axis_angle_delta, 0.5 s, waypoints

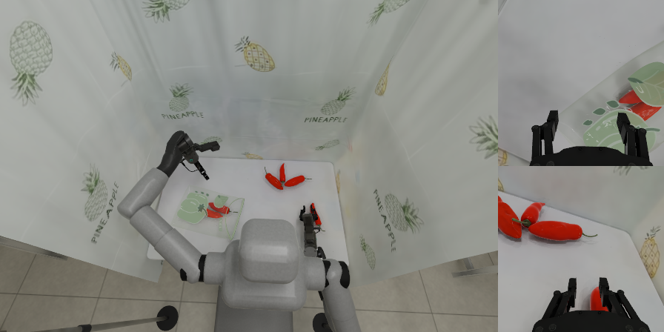R 352 -249 69, 98 -7 -21, 1 -94 34, 29. L 481 297 162, 1 -19 -98, -81 -58 10, 72. Camera -104 46 1236, 51 2 -86, 4 -100 1

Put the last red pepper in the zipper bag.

right position: -1.4 -1.8 0.8; rotation: 0.84 0.20 0.51 8.0; gripper: 6.2
left position: 0.0 0.0 0.0; rotation: 0.43 0.52 0.74 0.1; gripper: 7.2
